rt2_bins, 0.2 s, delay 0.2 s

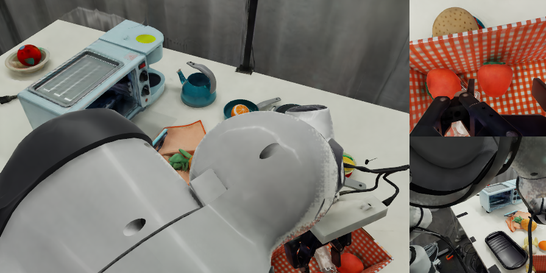R 439 -394 78, -36 -30 -89, -63 77 0, 71. Camera 60 -260 790, 67 20 -71, 28 -96 0

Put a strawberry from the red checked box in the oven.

0 126 127 125 128 128 128 52
